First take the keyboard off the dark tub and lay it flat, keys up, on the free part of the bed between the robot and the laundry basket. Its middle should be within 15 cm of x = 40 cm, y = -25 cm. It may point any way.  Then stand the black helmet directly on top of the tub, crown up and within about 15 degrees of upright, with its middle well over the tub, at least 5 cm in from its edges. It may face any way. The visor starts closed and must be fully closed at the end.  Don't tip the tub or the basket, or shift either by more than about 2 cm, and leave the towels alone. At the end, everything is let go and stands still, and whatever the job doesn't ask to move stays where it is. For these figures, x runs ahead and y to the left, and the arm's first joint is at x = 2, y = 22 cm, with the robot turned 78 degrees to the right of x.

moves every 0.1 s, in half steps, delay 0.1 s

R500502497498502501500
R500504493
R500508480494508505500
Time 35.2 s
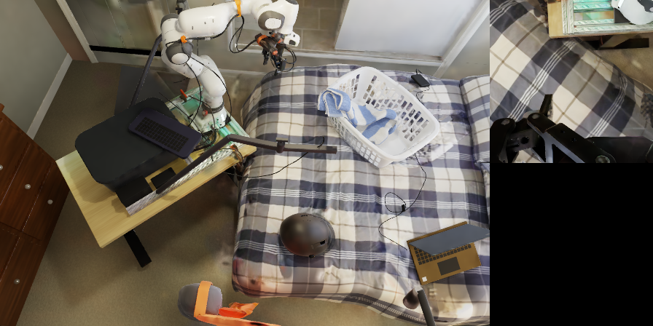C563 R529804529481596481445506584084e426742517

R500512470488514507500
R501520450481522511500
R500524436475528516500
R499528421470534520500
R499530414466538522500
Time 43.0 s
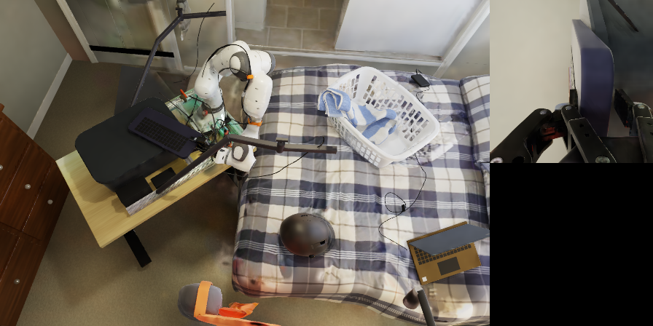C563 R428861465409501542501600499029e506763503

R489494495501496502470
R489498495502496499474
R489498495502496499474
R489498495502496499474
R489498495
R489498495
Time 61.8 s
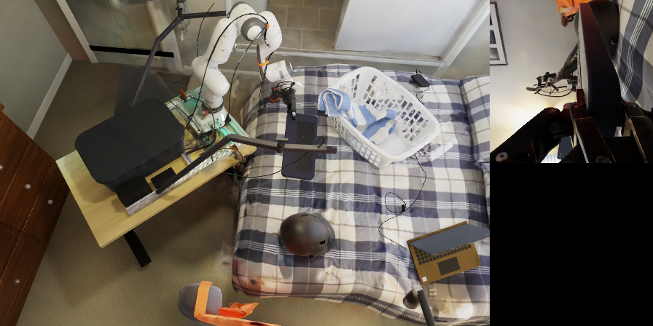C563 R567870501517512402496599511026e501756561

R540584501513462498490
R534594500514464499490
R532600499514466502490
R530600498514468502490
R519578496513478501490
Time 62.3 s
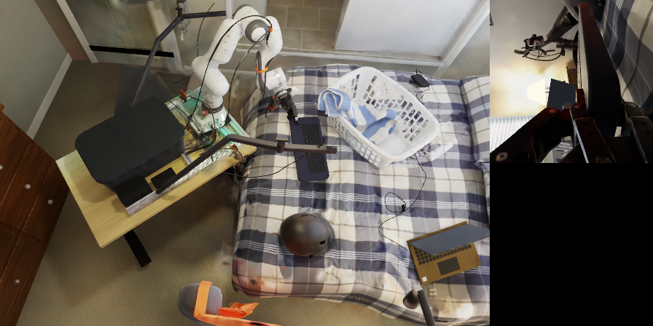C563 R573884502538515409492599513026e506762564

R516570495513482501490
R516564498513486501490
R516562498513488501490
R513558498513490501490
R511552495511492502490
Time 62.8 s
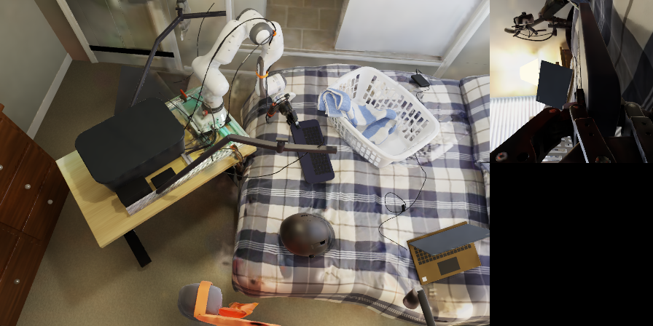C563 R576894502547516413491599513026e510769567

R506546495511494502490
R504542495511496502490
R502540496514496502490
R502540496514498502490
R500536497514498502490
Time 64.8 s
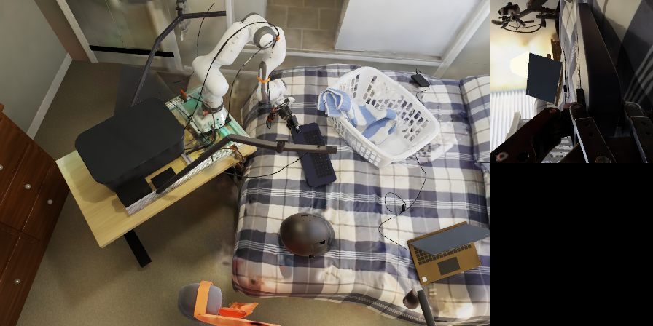C563 R577902502550521416489598518026e514773565

R501518492527502517530
R504514485529502519524
R509514481530500520531
R509512481527500520522
R507508485519500516513
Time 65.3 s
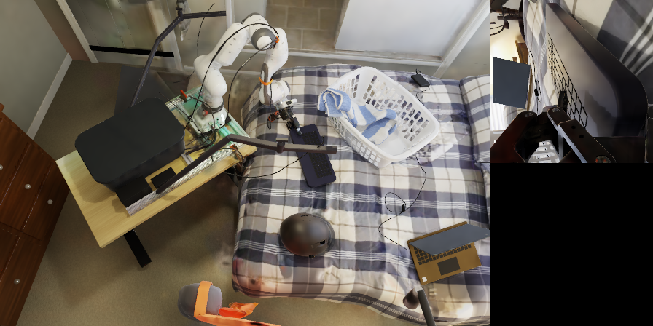C563 R578908499546544422480590539067e514767557

R506508488515498514517
R509508491511498512512
R510510490510498510511
R513510491508498511500
R515512494507496510500
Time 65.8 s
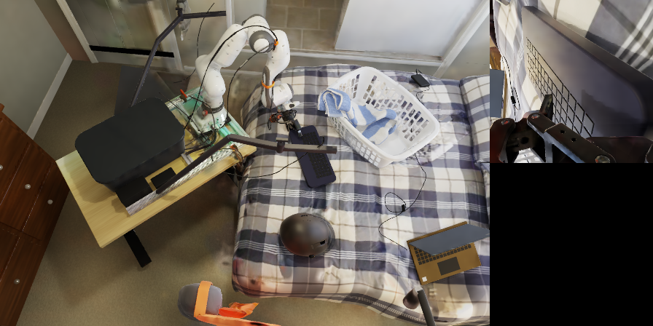C563 R577910498542556428474583549085e514764550

R516512495506496508500
R516508495504498505500
R516504495
R516500495
R516498495495496504500
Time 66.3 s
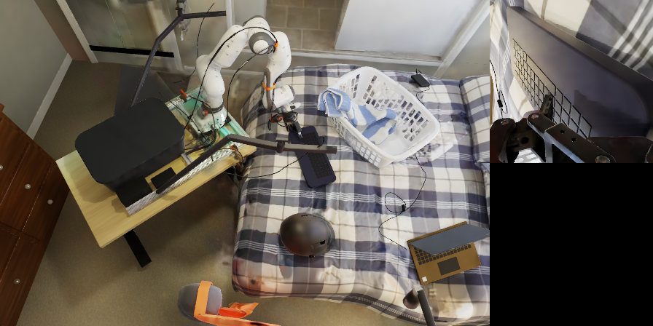C563 R577912498540560431472580553085e514764548

R516498495495496504500
R516498495494496502500
R515498494
R511500495
R506502495
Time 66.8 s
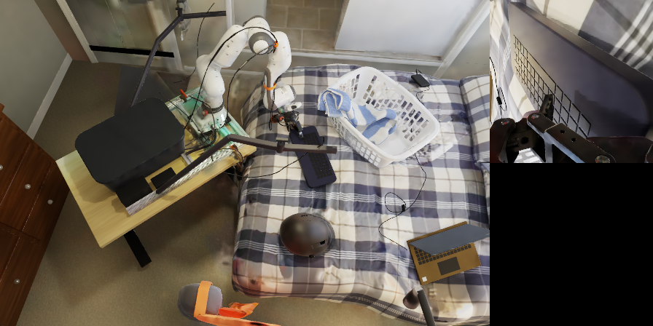C563 R579912497541560431470580552085e514764548

R503504498
R502504499
R503504498
hold
hold
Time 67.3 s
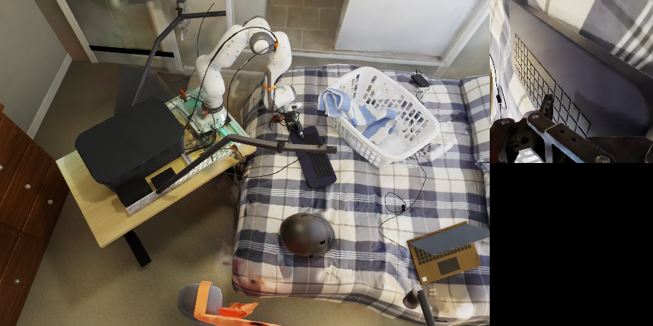C563 R579912497541560431469580551085e515765549

R499498496
R499496496
R499496496
R499496496
R495496504
R491496509
R480496530
R468496551
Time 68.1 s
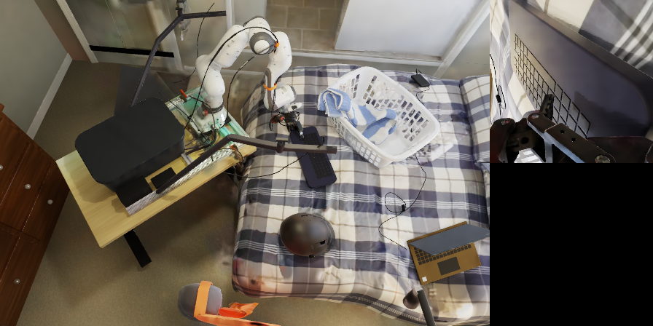C563 R580912498541559430470581550085e514765550

R454492573
R442490587
R438460582503502500500
R439428569
R448390528504508499500
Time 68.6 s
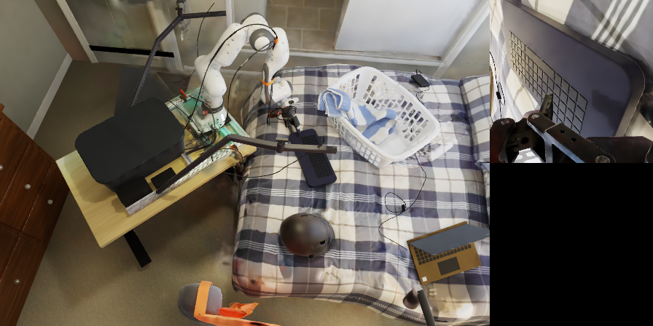C563 R575911509541558429471582550085e510762553

R451366491504510502500
R464382457504514502495
R473406436505514504495
R478436432504514505500
R488470429505512506491
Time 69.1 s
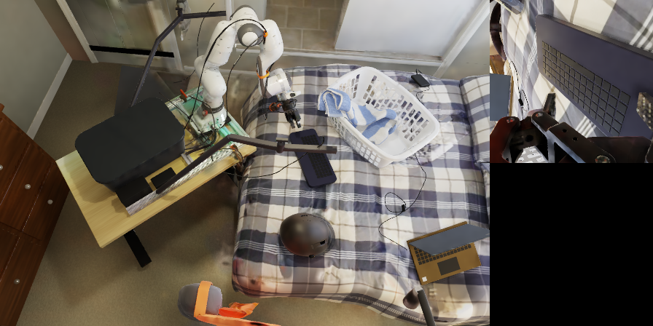C563 R575891500536556426477583551080e500751547

R497494431505512506491
R508510433506510505493
R510518453508508504500
R519526451508506504491
R524530448506506505491
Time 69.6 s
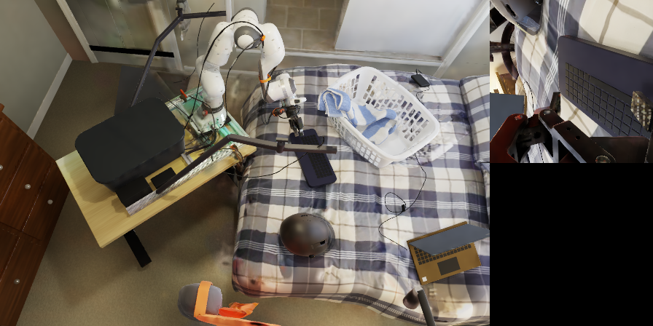C563 R576888485529555422482583552069e501751542

R528532437506508505493
R525532450506506505500
R526534447508506504492
R527534446508508504492
R531534438508508504493
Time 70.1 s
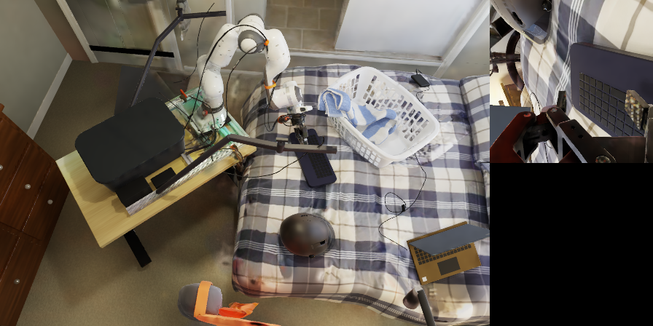C563 R582889469524554419485584552053e507756538

R526534451508506504500
R527536448508508504491
R530536446508508504491
R534536438508510504491
R529536452510506503500
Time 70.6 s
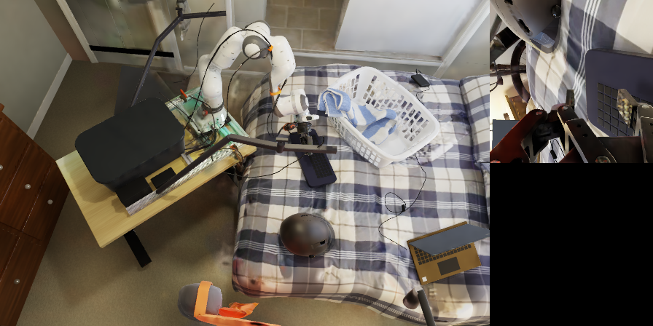C563 R587890456519553418488585552044e512761535

R531538448510506503492
R532538445510508503491
R536538437510508503493
R532538452510506503500
R534540448508506501492
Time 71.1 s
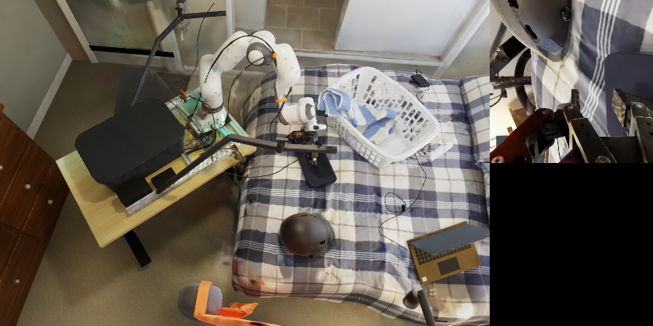C563 R592891442513553416492585553035e518767529

R536540444508508501492
R540540436508508501493
R535540450508506501500
R537542449508506501491
R539544445510506500491
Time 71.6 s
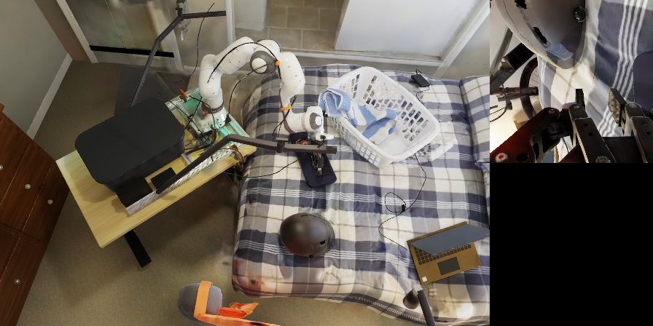C563 R597892428507552415495585552027e523775523

R544544438510508500491
R538542450510506500500
R540542446510506500491
R542542442507508500491
R545542433507510500494
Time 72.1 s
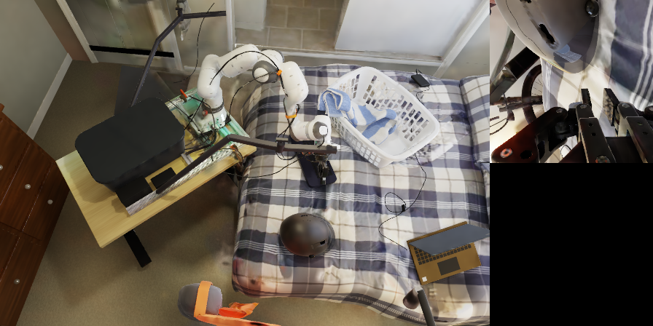C563 R603894415502553415498585553009e526784516

R539538445506508501500
R534540448506508501493
R531538455506508501492
R529534459506508501493
R527532466504506499500
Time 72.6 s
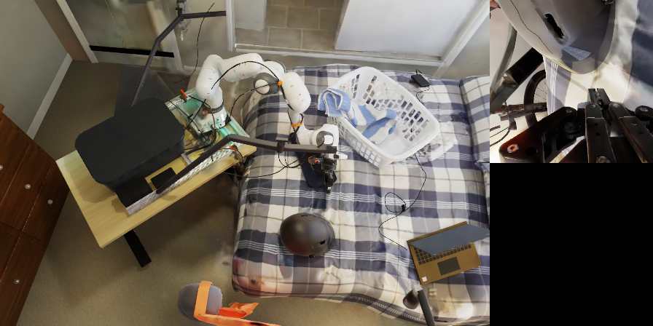C563 R608895403498553415501585553002e527794509

R522532472504506499500
R517532480507506500500
R515530487507506500498
R512528489507504500490
R510526490507504500498
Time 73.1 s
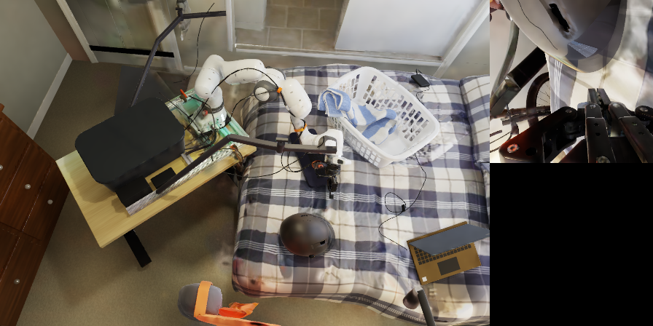C563 R611896397497552415502585552002e528800505

R509528491507504500498
R507528490507506500500
R506528495507504500500
R504526499507504500500
R501526504507502500500
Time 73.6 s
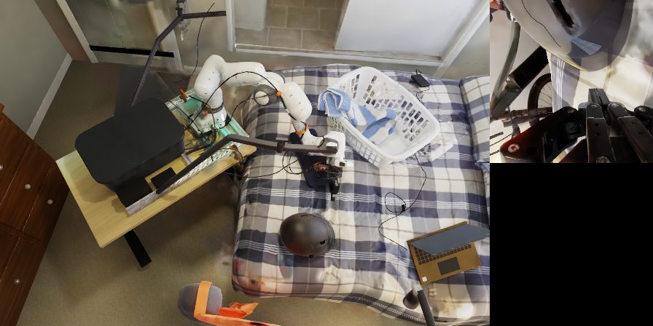C563 R613897394496552415503585552000e528804502

R500524507508504501500
R499524508508504501500
R499524508508502501500
R499520506
R497514502
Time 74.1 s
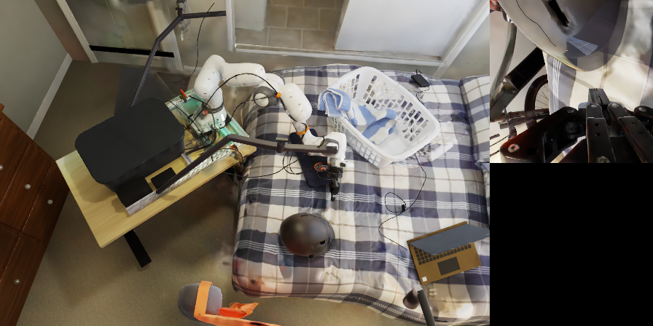C563 R613899395495554416503584554000e528805502

R498506501
hold
hold
hold
hold
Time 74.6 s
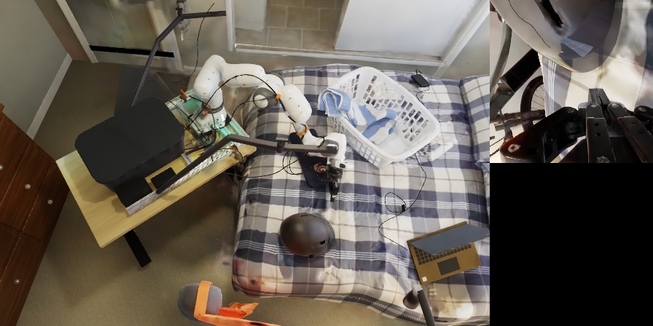C563 R613900395495555417503583555000e527806500

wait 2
R499502491500496500500
R498504484500490500500
R499512458504476499500
R503520436507460500500
R499526417510450500500
R496530409510444500500
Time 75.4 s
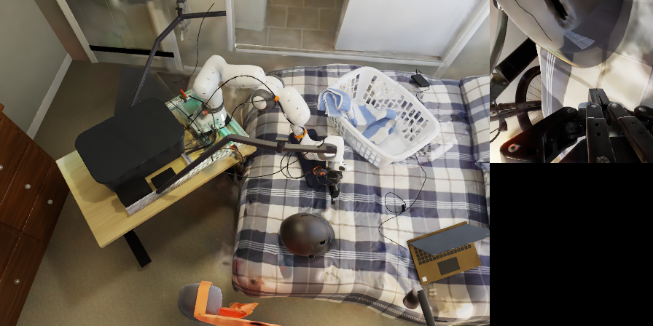C563 R613902389505558419496582558000e524807495

R498532410508444501500
R508532413507444500500
R519536417506448501500
R525540422504452499500
R514534438502462496500
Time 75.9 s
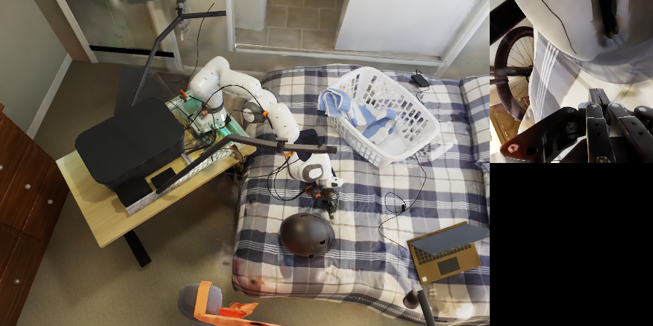C563 R611907371526564428475577559000e515815481

R502526452500472493500
R486516473498482494500
R474508492498488494500
R463508507500492497500
R449510515500494497500
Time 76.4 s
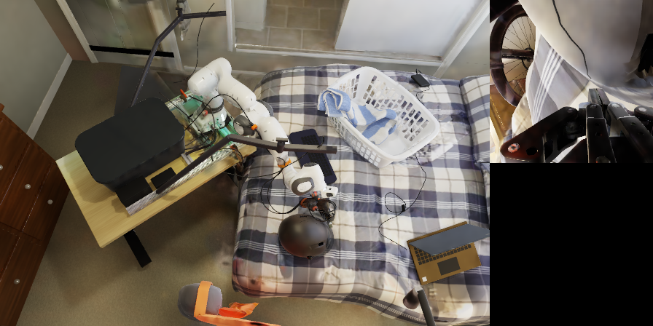C563 R608909363536563431471578556000e509824475

R436510522
R427510526
R417510526505502504500
R413510526508502504500
R409510524508504504500
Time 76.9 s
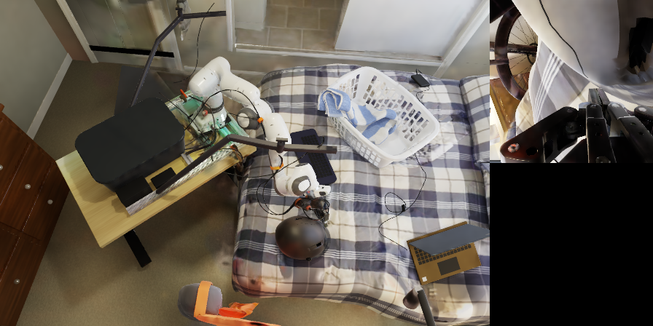C563 R601909366539560430471580553000e513822478

R410510519508506504500
R425514515505504504500
R438518513e543546565
R460514519501506502500
R473510527502508503500
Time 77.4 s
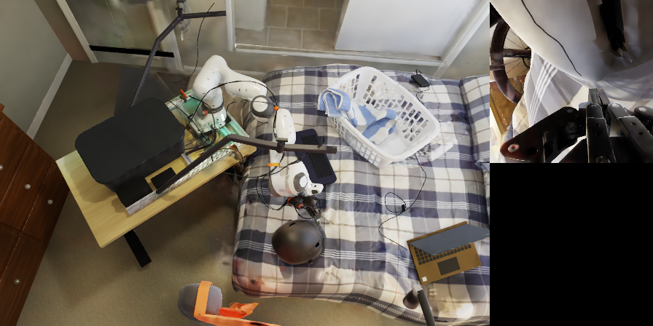C563 R593909368539561431471579554000e521824489

R487498547501518504514
R503484562498526501507
R504478556500524500505
R505466568499532498519
R493458572499542498523
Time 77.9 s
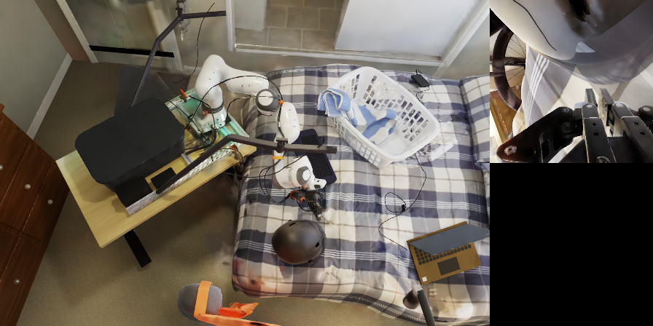C563 R597911376531559425476581554010e527820498

R488456578500548497540
R486458587502546499535e516380570
R482464580503538500526e512404563
R473472569504534502539
R468480555504530502530
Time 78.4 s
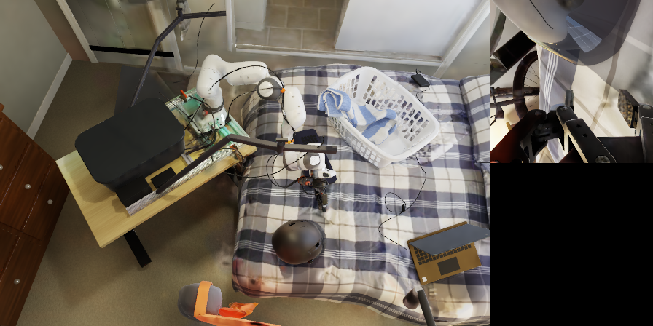C563 R600905387511554417493584554055e530807508

R470480544504526499521
R473480534504522499512
R478480531503518500500
R480480527503516500500
R482480526503514500508
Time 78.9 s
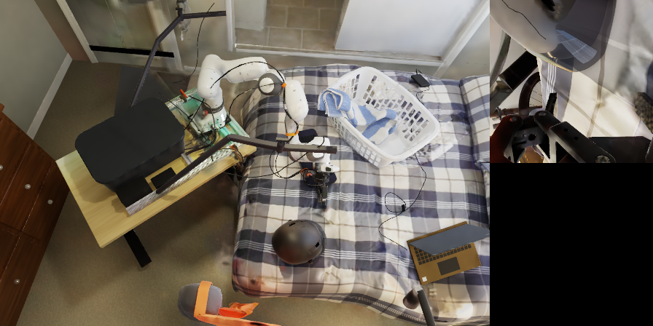C563 R599903392500554416500584554077e531803512

R483480527502514499508
R484480526502514499507
R484484522504510499500
R485486516504508499500
R484486512504506499500
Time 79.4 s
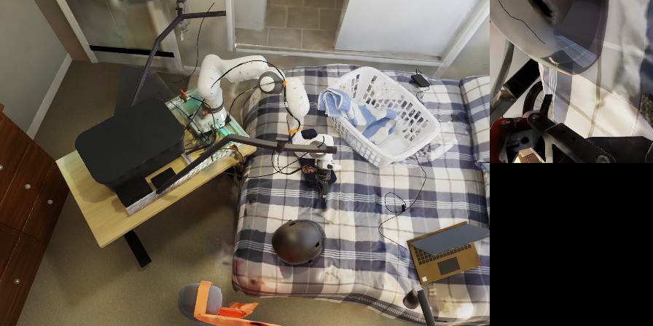C563 R599903395496553416503585553084e531802514

R483486507
R484486509
R484486509
R486488508
R490490507
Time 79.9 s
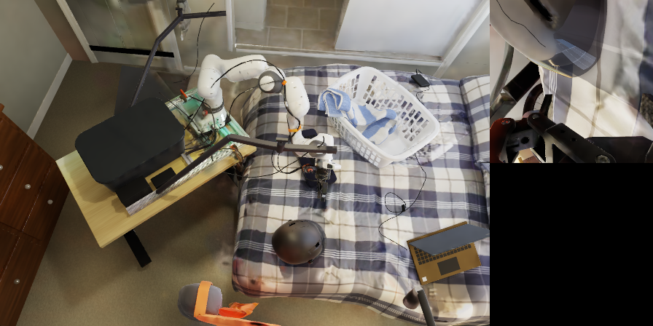C563 R597901395495554416504584554084e531801514

R494496505
R497500502
hold
hold
hold
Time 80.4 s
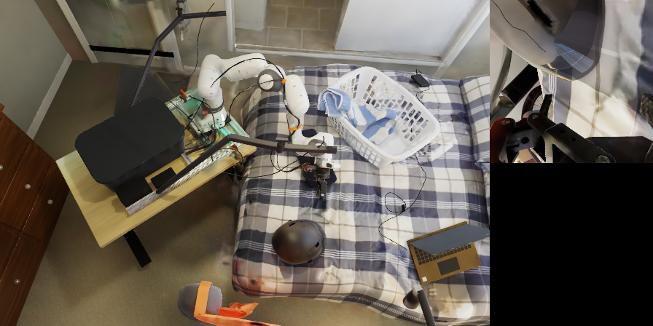C563 R596901396494556417504583555084e531798514

R503500498
R503500498
R502500496
R502500496
R502500496
R502500496
R502500496
R502500496
R502500496
R502500496
R502500496
R502500496
R505500496
R506500498
R504500499
hold
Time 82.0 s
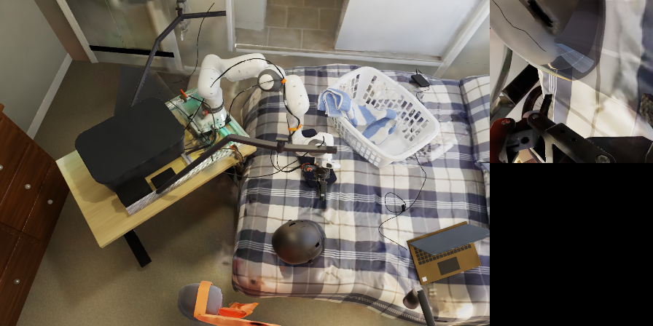C563 R596901396494555417504583555084e531799514

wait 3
R504506485500498500500
R509512469500496500500
R516522444502492499500
R522532422504488499500
R525538415504486499500
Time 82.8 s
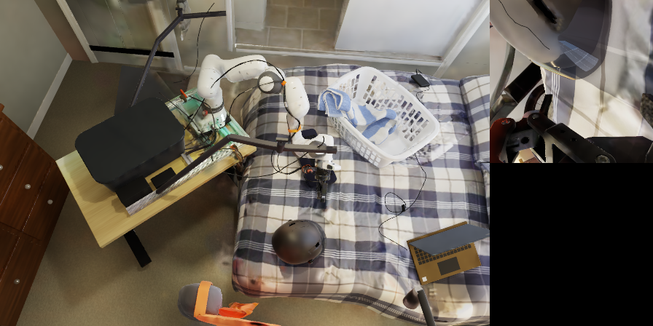C563 R597901391495553416503585553084e530803511

R530544409507484500500
R536548410509482499500
R539546417509484499500
R539546415510484497500
R537544419509484496500
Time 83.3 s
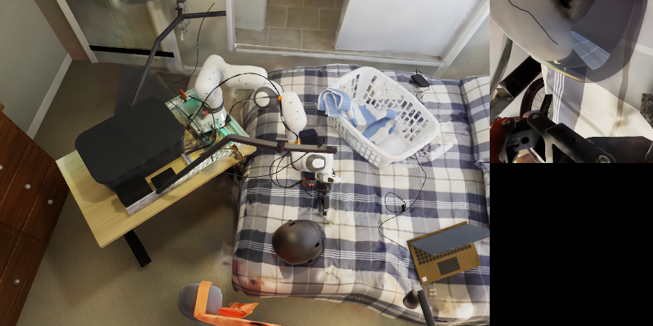C563 R600908375500554416498584554084e526815497

R533538429509486496500
R518536440506490495500
R511534450506492495500
R507526465505496496500
R503520470
